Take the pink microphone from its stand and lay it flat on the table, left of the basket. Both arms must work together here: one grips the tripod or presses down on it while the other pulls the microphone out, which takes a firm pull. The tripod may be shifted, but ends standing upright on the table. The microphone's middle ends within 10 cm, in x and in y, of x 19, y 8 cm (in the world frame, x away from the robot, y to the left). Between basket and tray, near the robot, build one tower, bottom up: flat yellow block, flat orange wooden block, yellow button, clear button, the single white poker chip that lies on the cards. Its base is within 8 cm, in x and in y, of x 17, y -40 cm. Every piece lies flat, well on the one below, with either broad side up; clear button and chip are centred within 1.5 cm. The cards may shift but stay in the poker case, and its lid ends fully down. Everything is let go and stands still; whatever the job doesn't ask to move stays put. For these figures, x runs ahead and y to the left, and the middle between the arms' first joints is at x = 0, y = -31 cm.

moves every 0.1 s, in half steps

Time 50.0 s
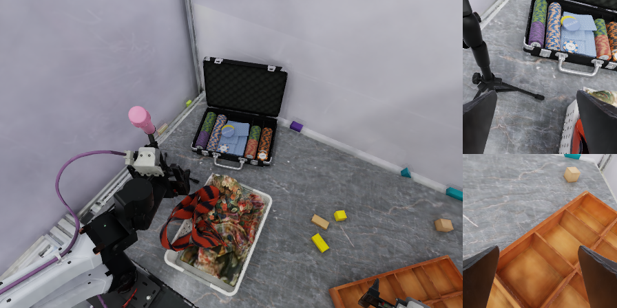C556 R598673269556507583582479447085 L455655341516523596598482488084

R492492507494494501500
R484486516488488503500
R470470531478476506495
R459456549471466505495
R441478562453456511492
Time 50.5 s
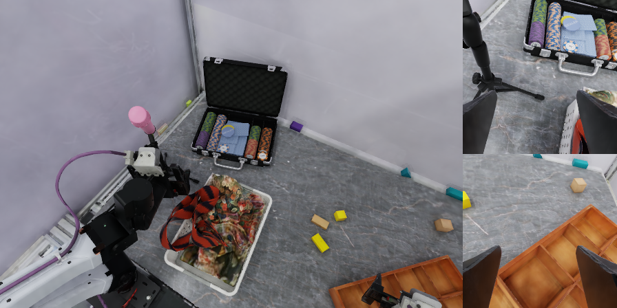C556 R596664273549510587586478454080 L455656341516523596598482488084

R423512563439448514495
R415552560427444517492
R412570555427442517495
R411578554430442515493
R411576554436440514495
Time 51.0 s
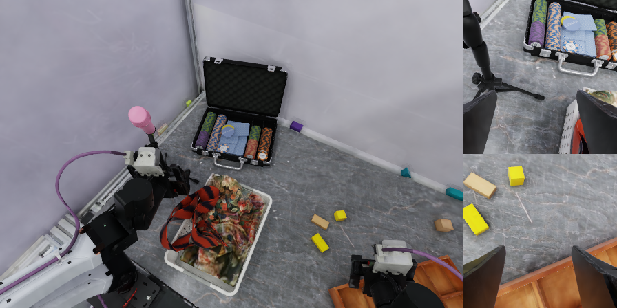C556 R583671286518547586597477493070 L455656341516523596598482488084

R412566555441440513492
R415556556445440513495
R418546554450442513494
R418544547454444512500
R426538536459450512495
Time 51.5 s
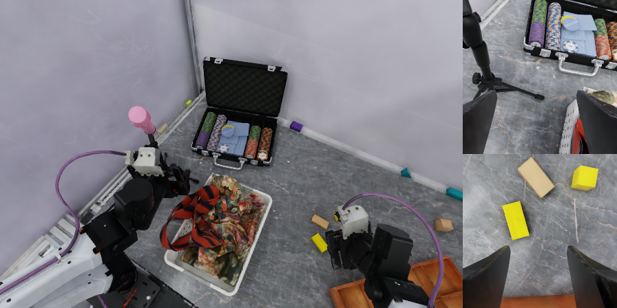C556 R569683299486575565594490532060 L455656341516523596598482488084

R433534527462456510500
R444526518468462509500
R451518514474468508500
R464510505483476507500
R471502498490484506500
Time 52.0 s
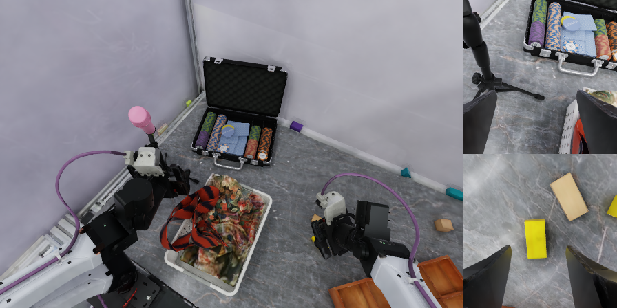C556 R563688303475583551589499546059 L455656341516523596598482488084

R479494496496488505500
R482490501499490503500
R482488505499490503500
R483488507502492503500
R486490508502494503500
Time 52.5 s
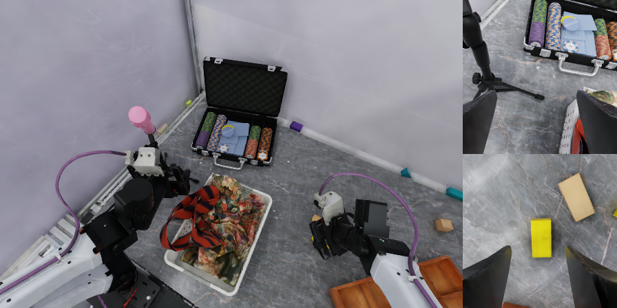C556 R562687302473583549587500549059 L455656341516523596598482488084

R490496503
R496498500
hold
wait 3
R505516501
R508528502500498500500
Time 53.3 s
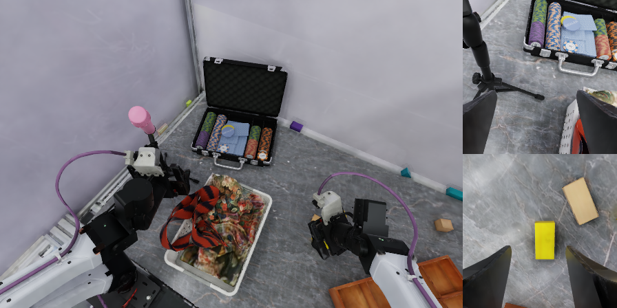C556 R561687302471583548587501550059 L455656341516523596598482488084

R511536503
R512532505
R514528504
R512524500
R511528498
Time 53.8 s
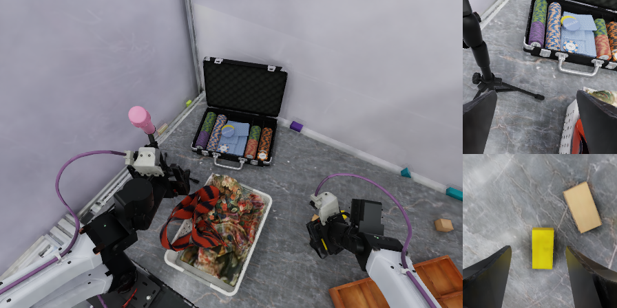C556 R561691304470583547585501552059 L455656341516523596598482488084

R510532494
R511536491
R511532491
R511526491
R512518493
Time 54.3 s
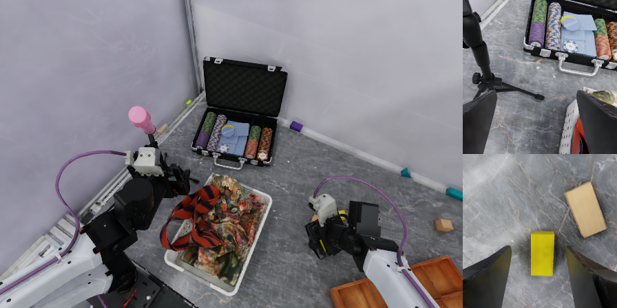C556 R561694304470583547585501552059 L455656341516523596598482488084

R511514491
R511514491
R510516490
R510512490
R506506494
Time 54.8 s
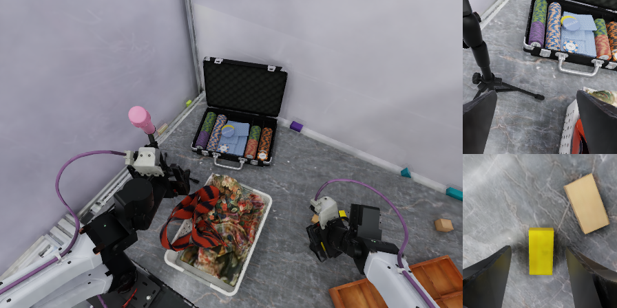C556 R562696303470583547586502551059 L455656341516523596598482488084

hold
hold
hold
hold
hold
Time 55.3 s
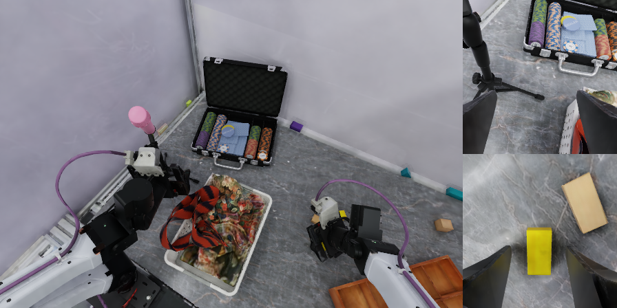C556 R562696303471583548586501551059 L455656341516523596598482488084

R499500498499500498460
R500500500499500498460
R500500500499500498460
R502500499499500498477
R502500499499500498477
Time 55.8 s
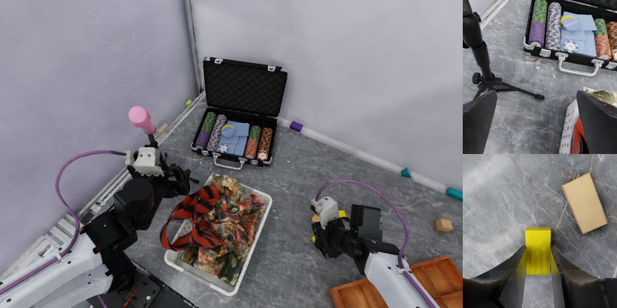C556 R562696303471583548586501551024 L455656341516523596598482488084

R502500499499500498477
R502476499
R502450499
R490426487
R480404477502502499490
R451408450506506499490
R423424426506508499490
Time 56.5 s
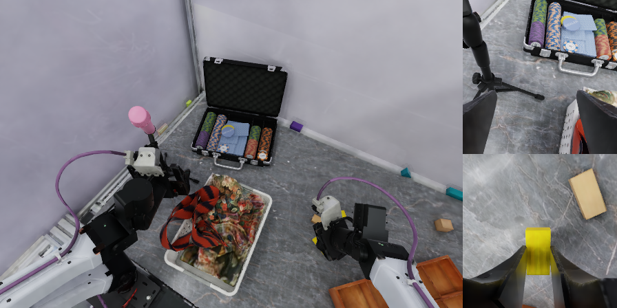C556 R559687298471583548586500552024 L455656341516523596598482488084

R394458392502510499490
R386480378498514501490
R399486392501518502490
R412482410505520501490
R436494440507522500490
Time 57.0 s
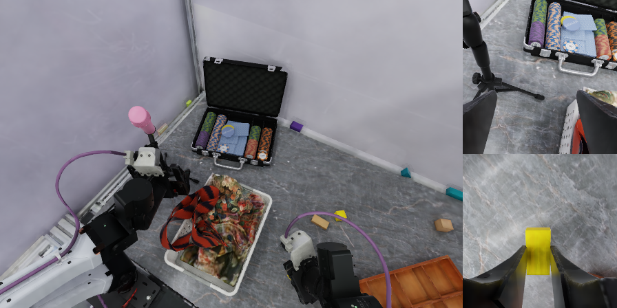C556 R537684274471584546585501553024 L455656341516523596598482488084

R450512457505522501490
R476542482505520501490
R490562499505518501490
R498556513508514502490
R497546523508512502490
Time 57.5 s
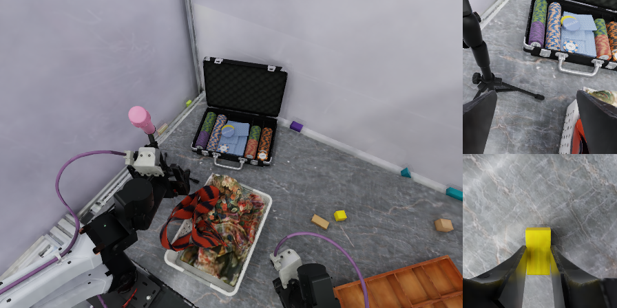C556 R533694266474585545588501548024 L455656341516523596598482488084

R493522525511508503490
R492504526511506503490
R494498517508506502490
R495498512505506501490
R496498509503506501490
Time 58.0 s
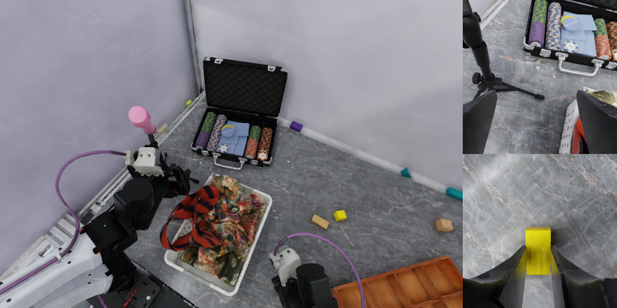C556 R533696269474583549588501547024 L455656341516523596598482488084

R495500507503506501490
R497500506
R499500505
hold
hold
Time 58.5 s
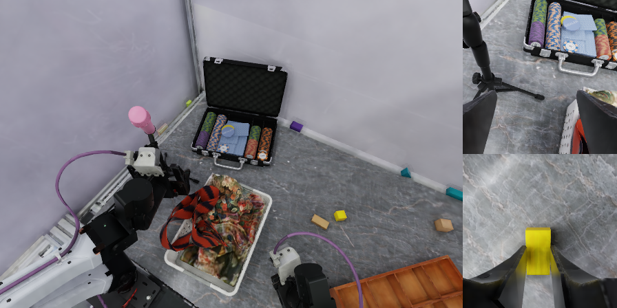C556 R532696270475583550590500544024 L455656341516523596598482488084

hold
hold
hold
R499500498500498500518
R499500498500498500518
R499500498500498500517
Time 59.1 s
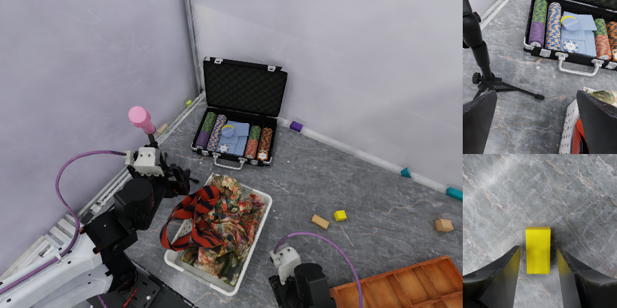C556 R532696270475583550590500544040 L455656341516523596598482488084

hold
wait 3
R502480499 L496486498506502503500
R502458499 L494474497514504508500
R505438504 L485450495525508516500
R507416517503496501500 L480428493534510522500
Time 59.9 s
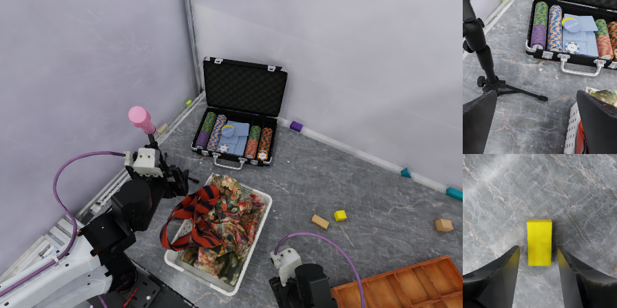C556 R533693269475584549590501544041 L454653340517520597598487485084

R521422548505488501500 L474404492545514527500
R538446561503480501500 L473394493553516532500
R563472586497470499506 L461400500556518537495
R572490602495458499506 L454412504558518541495
R574492617496448500508 L451432507555520540494
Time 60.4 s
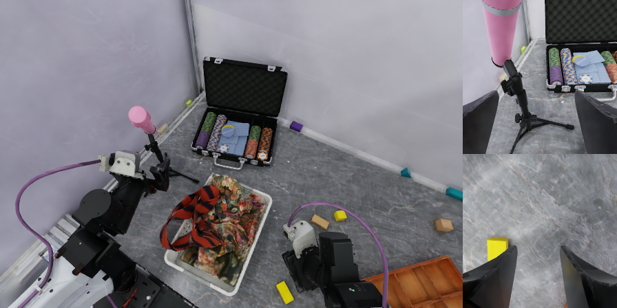C556 R545687288471584546584500554047 L441636340519491598598511482079

R575486623501442502500 L462450506550526538500
R569482617502438503505 L475460505545530534500
R566484607501440506500 L488462503543534531500
R557488587499444505500 L505462497540536525500
R547490570497450506500 L511464496535534521500
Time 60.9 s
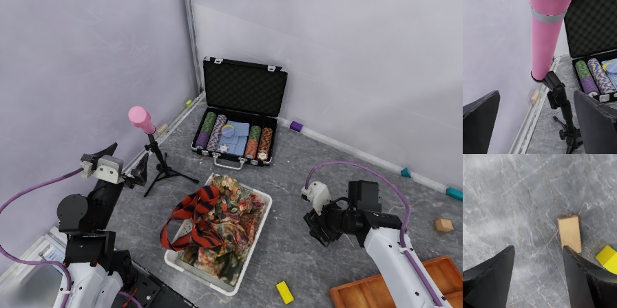C556 R559686312461583539567497574052 L431635343525479594594528481078

R535490545495458507500 L523464492528528516500
R524488530493464508500 L525462488522522510500
R512488505492476509500 L524464486517516506500
R503490489492484509500 L515474489513510502500
R494490478492490509500 L509482492507506500500
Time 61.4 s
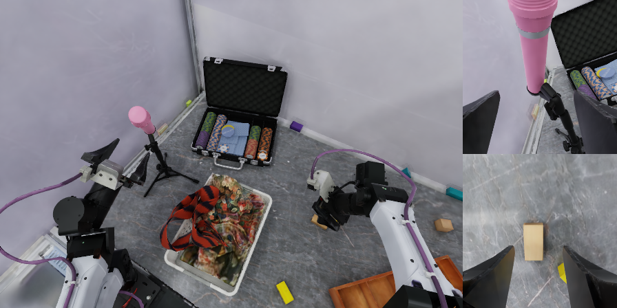C556 R564687320456584532555498583052 L434631343537472589590536474078

R495488482494494510500 L504488495506504499500
R496486489498496508500 L501492497
R496486493498498508500 L499494498
R500488496500498507500
R501490497 L498506501
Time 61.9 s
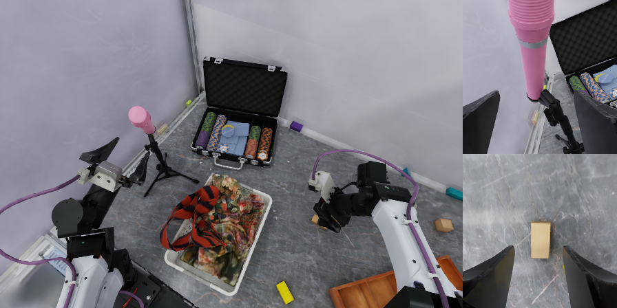C556 R564685318453583530553500585052 L435629342538469587589537473078

L497506502
L497506502
L498504501
L501502502
hold
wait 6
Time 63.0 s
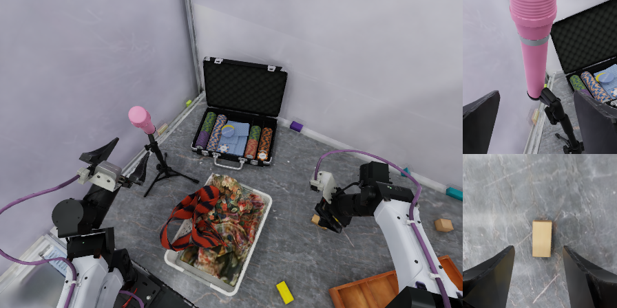C556 R564685318451582529553502585052 L434630342538470588590536474078

hold
hold
hold
hold
hold
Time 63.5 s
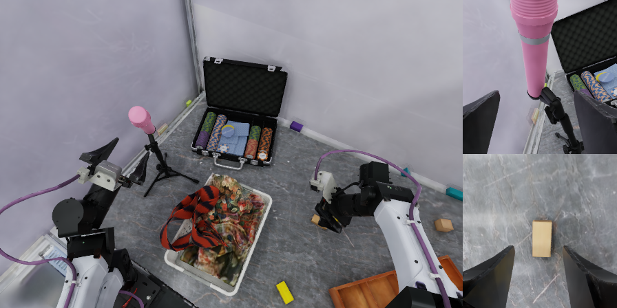C556 R564685318451582529553501585052 L434630342537470588590535474078

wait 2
R503516501 L504498516503502501495
R505530501 L506496531507502500495
R507550500499504498500 L514490557513504499490
R505566497 L517476569522502499493
R506564494 L519450565531502501491
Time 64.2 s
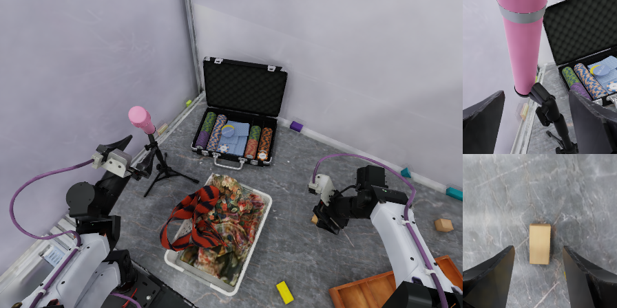C556 R564691318451582529553501585052 L437640353540479589589530467067

R506554499 L517418555538498501495
R507532500 L513386539545496502494
R507518500 L511380528545496502500
R506510499 L504414516532496503500
R506510494 L499442505522496501500
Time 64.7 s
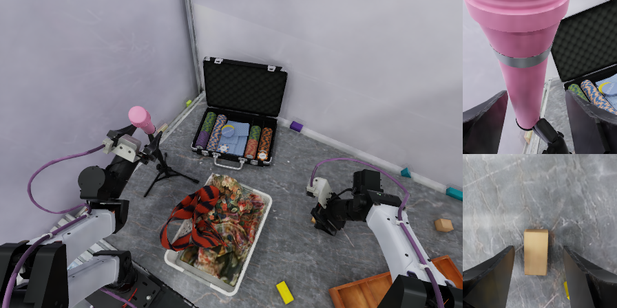C556 R564695319452582531553500585052 L440633361540470586589534470061

R504510491 L497452499517498502500
R504510491 L498456497516498500500
R504508491 L498456497516500500500
R504504495 L498456497516500500500
R504502495 L498460497514500501500
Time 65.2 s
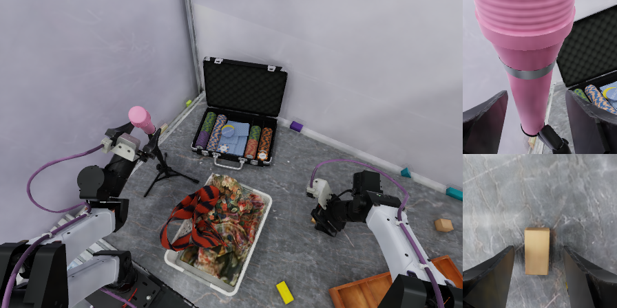C556 R565696318452583530554500584052 L440630361539466586589536473061

R501502497 L500474496510500501500
L501488497
L501494497
hold
hold
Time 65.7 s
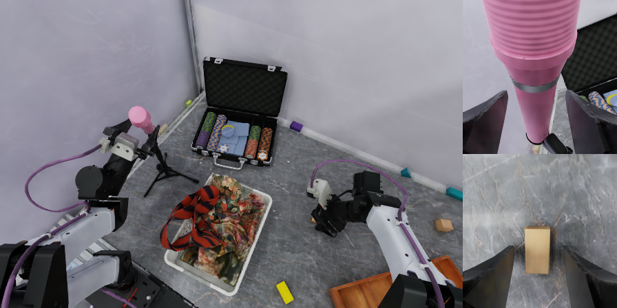C556 R565696318453583530554501584052 L440627361539463584589537474061

hold
hold
L501504502
L501504502
L501504502
L503506501
L501506502
L501506502
L500506500
L501506502
L501504502
L500504500
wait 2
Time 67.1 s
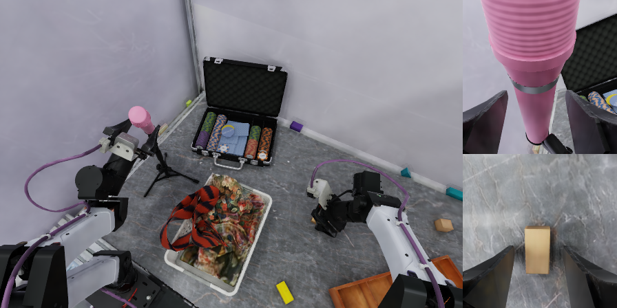C556 R565696318453583530554501584052 L440627361540464584589537474061

hold
hold
hold
R500498500501500502460 L500500500500500500460
R500498500501500502460 L500500500500500500460
R500498500500500500460 L500500500500500500460
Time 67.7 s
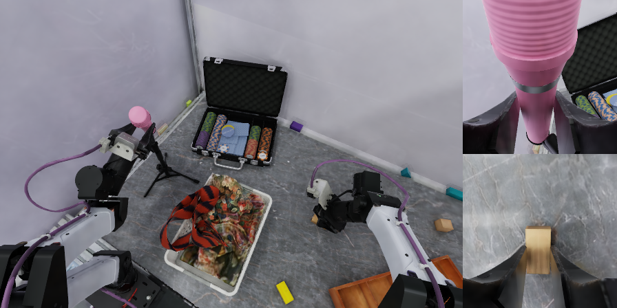C556 R565696318453583530554501584024 L440627361540464584589537474033

R499500498500500500477 L500502500500500500468
R500498500500500500477 L500502500500500500468
R500500500500500500477 L500500500500500500468
R499476498 L500478500
R499454498 L500454500
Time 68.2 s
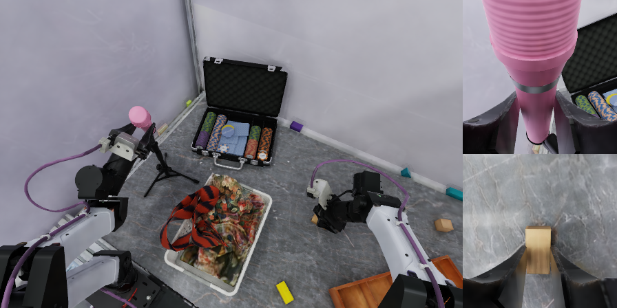C556 R565696318452583529554501584024 L440627361540465585589537474033

R491428489501504502490 L501408502500502500490
R485404481503508501490 L503364501503504498490
R462404450504518500490 L513318502510512497490
R444408422508528498490 L522294501514520496490
R420428389508536498490 L536304502510528497490
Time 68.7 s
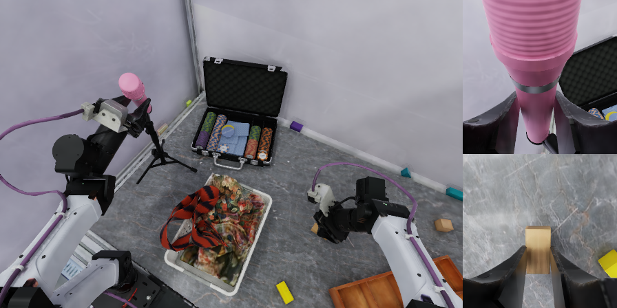C556 R560688305454584529561507579024 L443603363545465582587538468033

R409440393511542496490 L548322503504534495490
R410452399515548494490 L574366497500538496490
R416456405517554493490 L600398489498540497490
R424460417518554495490 L634438469500540496490
R432462426516554496490 L656456454501540495490
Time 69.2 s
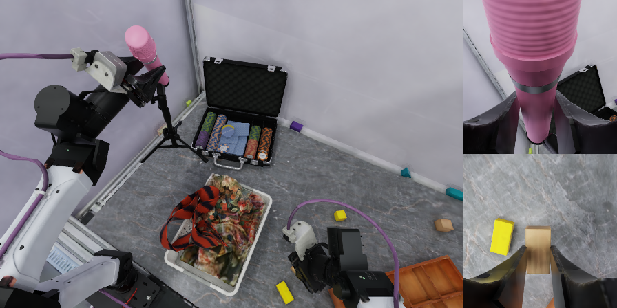C556 R540683278464585537577505564024 L461584363565468569576536446033

R449470447515550498490 L657468449506534494490
R459480457512546497490 L648466452510526494490
R478510478511536498490 L638458460516518491490
R490534494511528498490 L635450462519516489490
R500546512511520498490 L634444460520516486490
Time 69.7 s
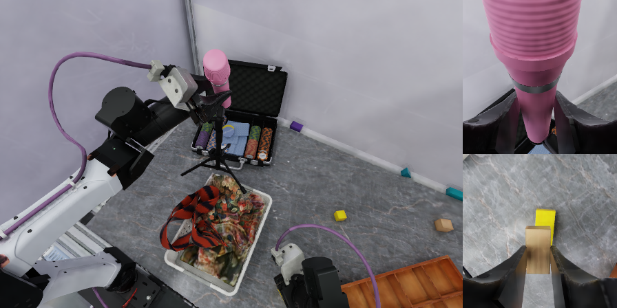C556 R533686266472586543587504549024 L497591353583475551556534425033

R501546522513514499490 L632436461521516484490
R497530532516508500490 L631426459522518478490
R497518532516506500490 L632418457523520475490
R496506530516504500490 L635414455524522473490
R496502530515504498490 L636412452523524471490
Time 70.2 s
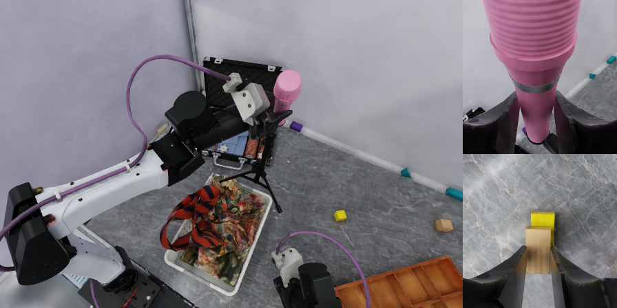C556 R533693267473585545589504546024 L529596344592479534539534415033

R498500524512502497490 L638412451522524469490
R498498520511502498490 L638412451519526468490
R498496517511502498490 L633418451519526468490
R497496515508502498490 L631424450516526468490
R499496514508502498490 L607452453514524469490
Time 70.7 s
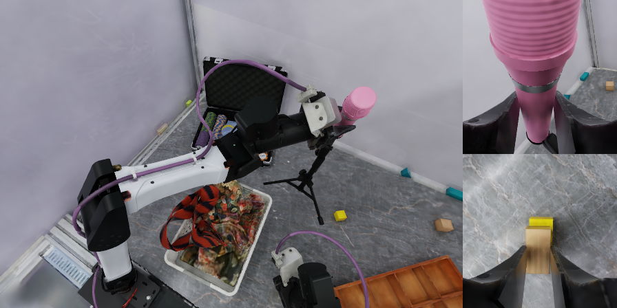C556 R533693268473584547589503545024 L561599337596477517524535409033

R499496514508502498490 L585476456513522470490
R498496513508502498490 L545518465511516471490
R499496510506502499490 L518540476513512470490
R500498504 L493544483513506467490
L483550487512504468490
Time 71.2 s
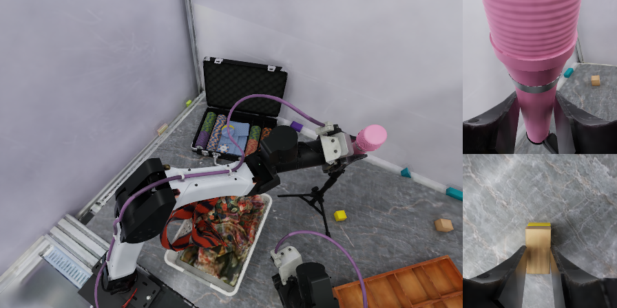C556 R532693269475583550589500545024 L572620333597478509516535408033

L482534489512502468490
L481512490512502465490
L484504493509502472490
L487512494506502478490
L490508494503502485490
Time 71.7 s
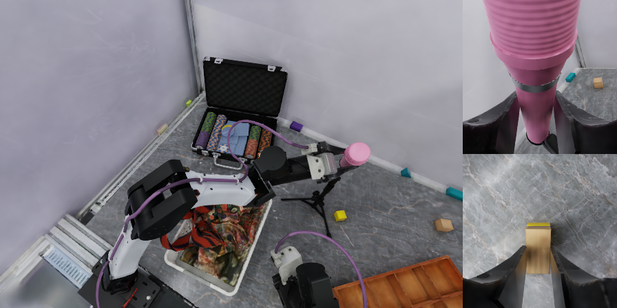C556 R532693269475583550590500545024 L571627332594467506519538410033

L493506495498502489490
L494504497498502492490
L494504497497502495490
L494504497
L495504496
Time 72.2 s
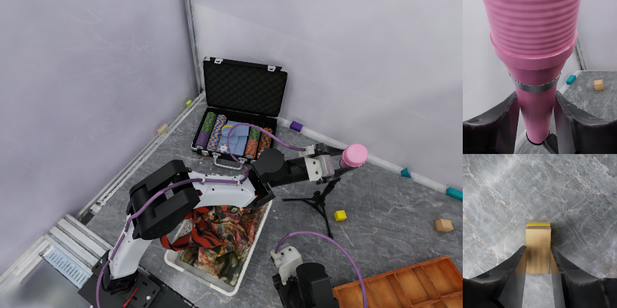C556 R532693269475583550590500545024 L570627332594465506520538410033

L495502496
hold
hold
hold
hold
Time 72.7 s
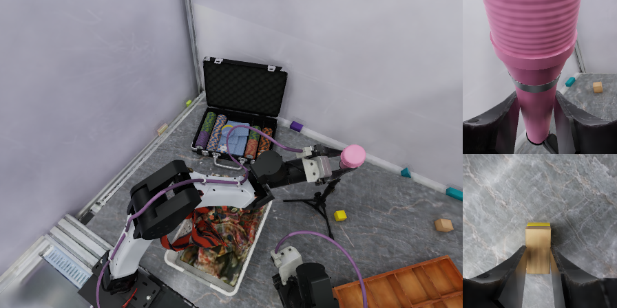C556 R532693269475583550590500545024 L570627331593464506520537409033

hold
R500500500500500500519
R500500500500500500519
R500500500500500500517
hold
hold
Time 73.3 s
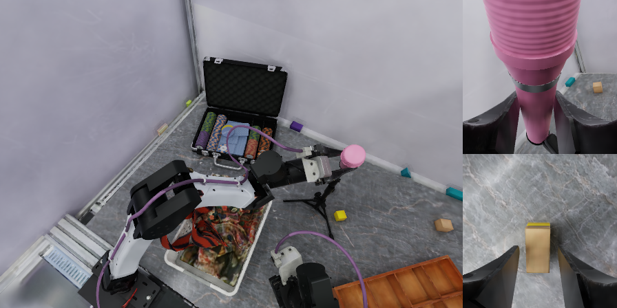C556 R532693269475583550590500545042 L570627331593464506520537409033

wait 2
R500476500
R500454500
R507424508503500501500
R509400520506502503500
R529410543517502506500
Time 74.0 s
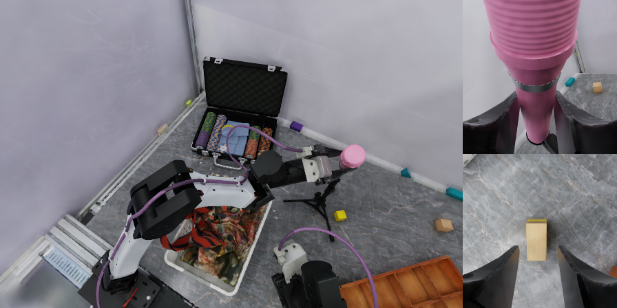C556 R533683271475581553590500543042 L570627331593464506520537409033

R549434553524504509500
R575456575537504516509
R585458599550502520509
R590452621567498524511
R587450632574496524506
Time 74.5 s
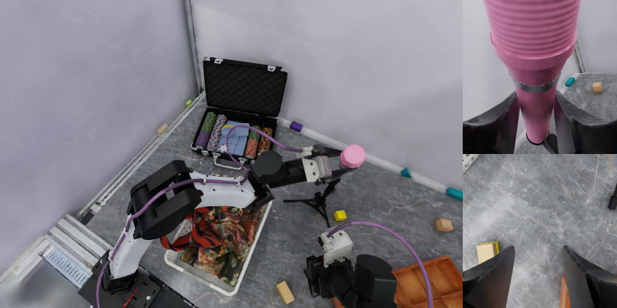C556 R554675286475561575596502530055 L570627331593464506520537409033

R583448637577494522509
R582440640581492520506
R565432638582492518506
R550430635580494519500
R513432640576492516500
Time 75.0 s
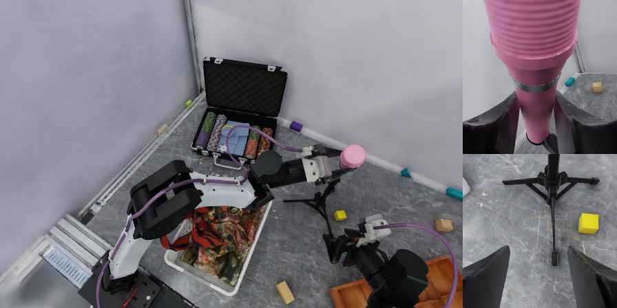C556 R569676308473529592596506527062 L570627331593464506520537409033

R488428648577492513500
R475422641569494509500
R464424627559494506500
R471428598543498503500
R484438581532500500500
